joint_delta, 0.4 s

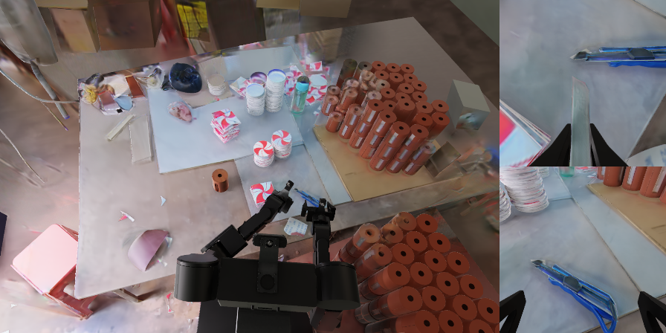R joints 5 6 -1 -106 -6 -1 33, 438 -241 101, 93 -2 -37, -2 -100 0, 99. L joints 25 3 -47 85 14 15 -64, 458 -99 83, 53 -36 -77, -55 -83 1, 16. Camera -179 50 1384, 53 2 -85, 6 -100 2

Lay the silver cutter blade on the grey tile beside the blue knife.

L493508471451502519553484
